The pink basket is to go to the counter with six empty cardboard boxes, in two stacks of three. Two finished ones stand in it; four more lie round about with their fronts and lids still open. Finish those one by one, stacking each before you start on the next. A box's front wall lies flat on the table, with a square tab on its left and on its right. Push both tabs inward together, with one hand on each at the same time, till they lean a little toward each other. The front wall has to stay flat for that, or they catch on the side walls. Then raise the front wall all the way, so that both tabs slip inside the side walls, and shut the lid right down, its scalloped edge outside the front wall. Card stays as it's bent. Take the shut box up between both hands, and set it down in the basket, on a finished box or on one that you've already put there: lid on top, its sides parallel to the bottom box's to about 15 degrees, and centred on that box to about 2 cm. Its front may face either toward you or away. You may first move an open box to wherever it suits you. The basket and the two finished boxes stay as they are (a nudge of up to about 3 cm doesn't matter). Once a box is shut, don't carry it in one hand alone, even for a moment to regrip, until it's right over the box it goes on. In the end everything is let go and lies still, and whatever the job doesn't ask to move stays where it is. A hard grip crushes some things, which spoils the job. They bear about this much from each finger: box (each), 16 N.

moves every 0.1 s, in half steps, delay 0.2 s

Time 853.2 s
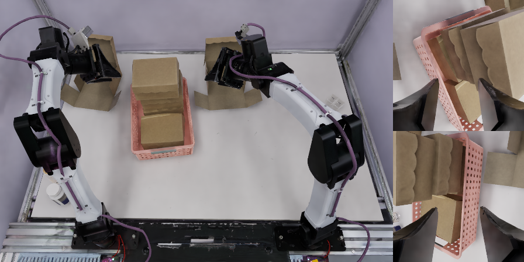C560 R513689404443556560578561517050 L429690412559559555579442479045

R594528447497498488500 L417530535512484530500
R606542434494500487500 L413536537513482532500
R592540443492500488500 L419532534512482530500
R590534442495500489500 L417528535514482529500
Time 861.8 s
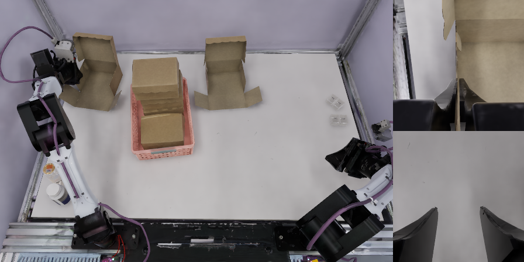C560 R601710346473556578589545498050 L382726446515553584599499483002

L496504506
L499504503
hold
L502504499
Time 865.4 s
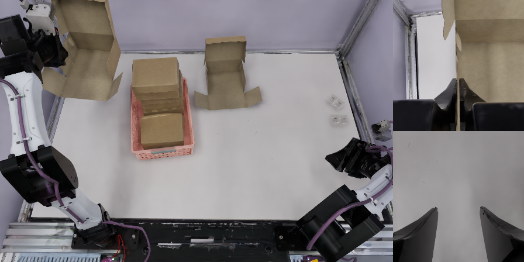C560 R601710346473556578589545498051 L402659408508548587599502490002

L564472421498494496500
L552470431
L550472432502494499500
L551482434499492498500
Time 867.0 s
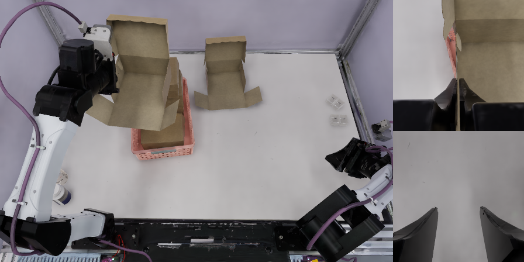C560 R601710346473556578589545498051 L445656381510551586599502487002

L549524463504484498500
L539514470505488497500
L531514477507484497500
L533512482509482496500
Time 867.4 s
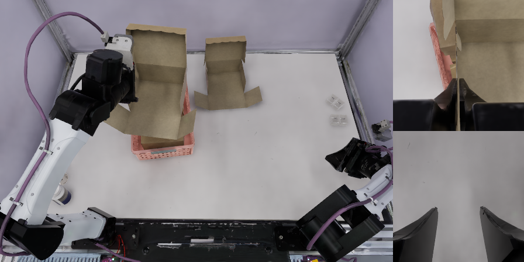C560 R601710346473556578589545498051 L455660376509552585599503487002

L549518481509484496500
L540514486506486495500
L537522494506484495500
L541530498505482497500
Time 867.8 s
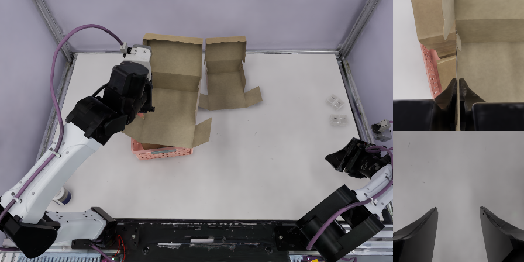C560 R601710346473556578589545498051 L465663372509552585599503488002

L557538493505486497500
L544532495505488497500
L538534500505486497500
L538532502507484497500
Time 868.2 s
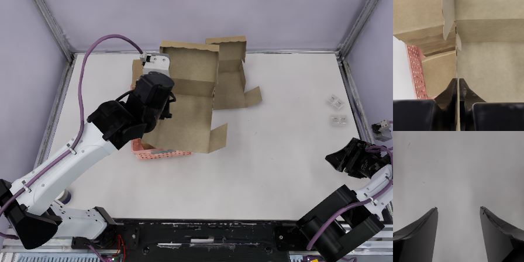C560 R601710346473556578589545498051 L475668370508552585599503489002

L555536499507486497500
L542532500505488497500
L538534502505486497500
L539532504506486495500
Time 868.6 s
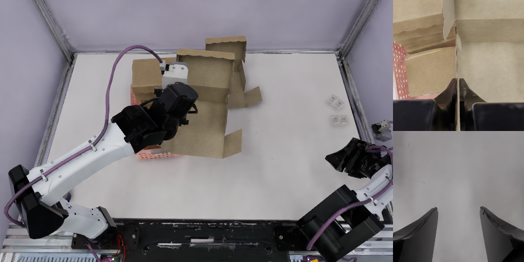C560 R601710346473556578589545498051 L485673368507551585599503489002

L554538501506486495500
L541530503505488497500
L542528504507488497500
L544520508508488494500
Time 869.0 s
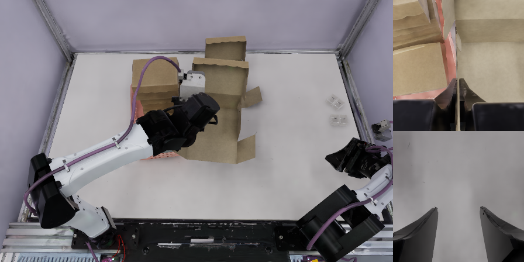C560 R601710346473556578589545498051 L495681367506552585599504490002

L557518508509488491500
L546508509509490491500
L547508511509488491500
L548508513511488490500
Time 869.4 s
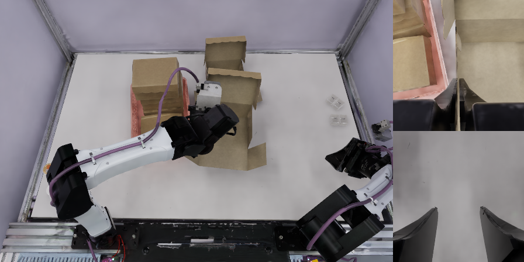C560 R601710346473556578589545498051 L504690366505554584599506491002

L560514516511488490500
L546510514510490493500
L544514514510490493500
L547512515510490493500
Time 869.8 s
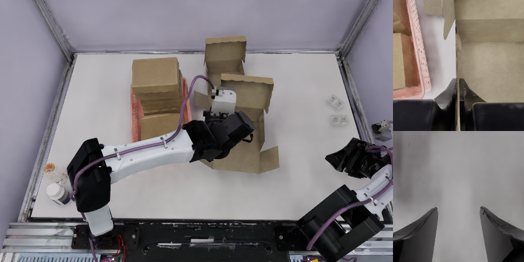C560 R601710346473556578589545498051 L513696366504554584600505492002

L560516518511488490500
L547510515510490493500
L544516514508490494500
L545514516508490494500
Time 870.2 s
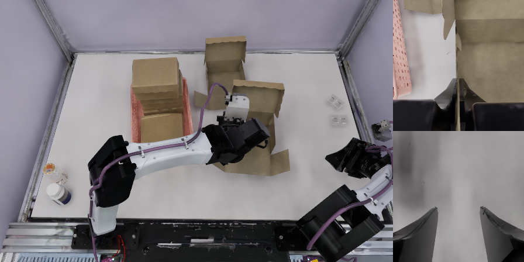C560 R601710346473556578589545498051 L523703367504554584600505492002

L558518519510490493500
L543514515509490496500
L540522514509492496500
L541520516509490496500
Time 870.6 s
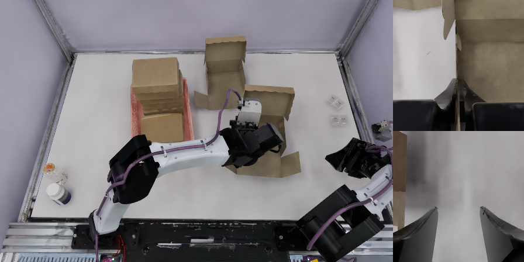C560 R601710346473556578589545498051 L532710368504554584600504493002

L550520521511490495500
L540516519509490496500
L527516514508492498500
L516510515508492498500
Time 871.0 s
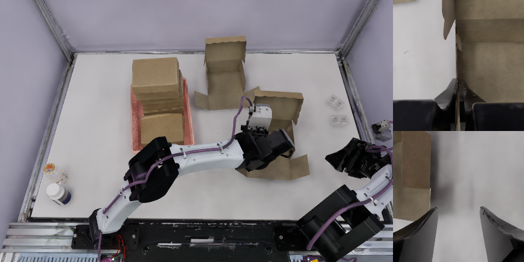C560 R601710346473556578589545498051 L541718369504554584600503494002

L515504517507490497500
L515502517507490497500
L510500515508492498500
L503496512509492500500
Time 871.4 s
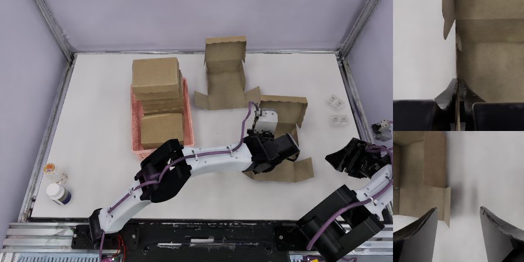C560 R601710346473556578589545498051 L545724369504554584600502494002

L498494510507492501500
L501498511507494501500
L500502509505494502500
L498504510506494504500
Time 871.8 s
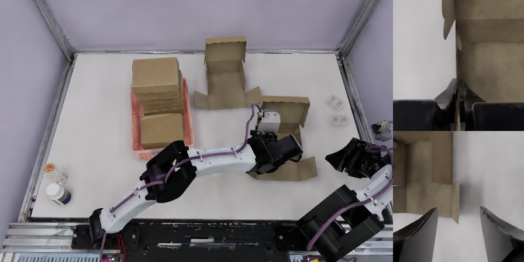C560 R601710346473556578589545498051 L548726370504553585600501495002

L497504508504494505500
L494504507504494505500
L489504505502496504500
L486504504
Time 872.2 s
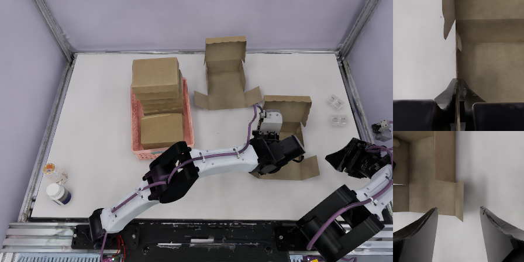C560 R601710346473556578589545498051 L550726371503551586600500496002

L486504504
L486504504
L486504504
L486504504
L486504504
L486504504
L488504503
L489504501
L491504500
L491504500
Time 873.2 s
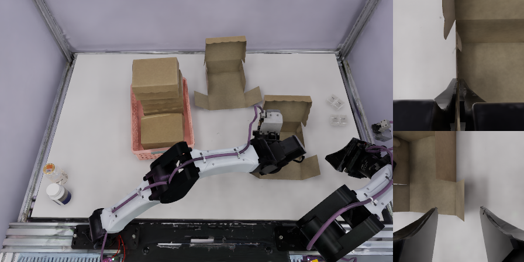C560 R601710346473556578589545498051 L550726371503551586600500497002

L493504499
L493504499
L493504499
L493502499
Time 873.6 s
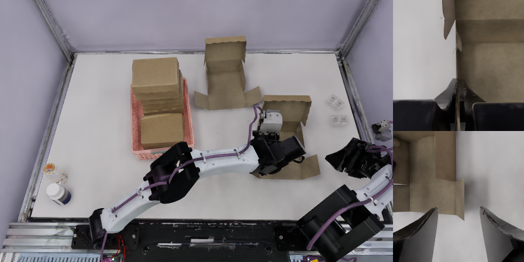C560 R601710346473556578589545498051 L550726371502550586600500497002

L493502499498500505528
L493502499498500505528
L497500499499500503521
L508492503
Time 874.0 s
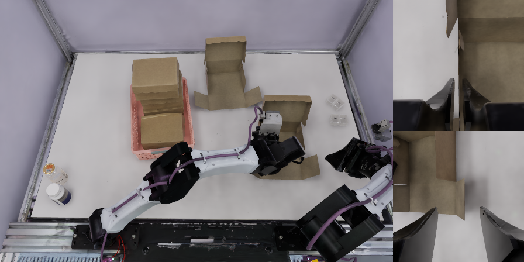C560 R601710346473556578589545498051 L549727370501551586600502498019

L512490506504500494500
L513490505503500492500
L513490505503500492500
R497504499 L512468492503500492500
R497506499 L510446480502500495500
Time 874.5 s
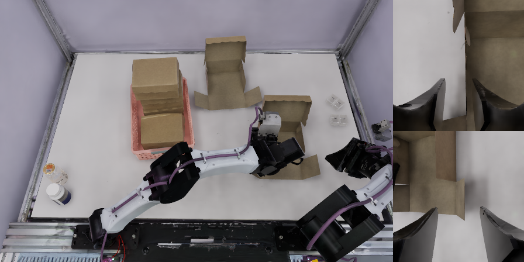C560 R601710346473556578589545498051 L547728370500552586600505498030

R495512498 L508420465
R493516499 L506396457502500495500
R493516499 L509384449503500492500
R496514500 L501384442502512490500
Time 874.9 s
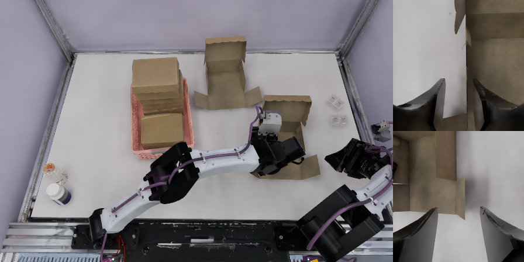C560 R601711346473556578589546498051 L547725369499552585600505498030

R496516500 L494380441503522488500
R496518500 L484398448501534484500
R493520499 L490416456499546479500
R495518498 L499446461497556475500
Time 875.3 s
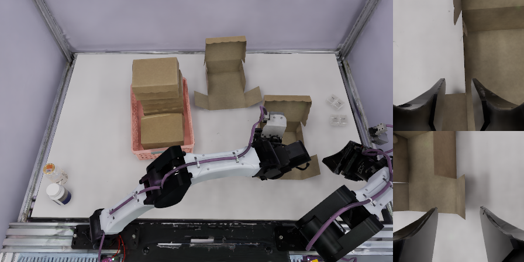C560 R600714345473556578588547497051 L546716362503552586600506494030

R495518498 L509466463496562473500
R494518501 L511476466498564472500
R494520501 L512472470499564470500
R495518503 L510468469502566466476
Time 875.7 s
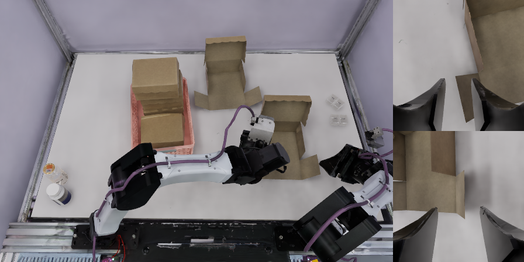C560 R598717344473556578588547497051 L539713356522554581596503473030

R495516504 L508466465503566463476
R495514504 L508468461504568463484
R495512504 L507470459505570460500
R495512504 L509476458507570459500
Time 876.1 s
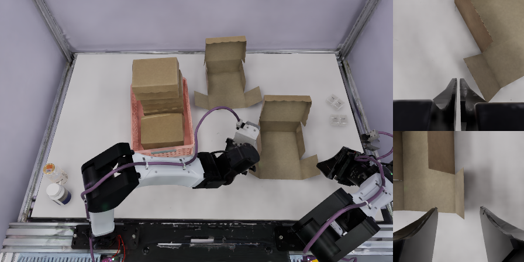C560 R597720344473556578588547496051 L532718352544555571587496450003

R495512504 L510482455508570461500
R495512504 L529488462509560463500
R497512504 L545488468511550466500
R497508504 L554486474510540469500
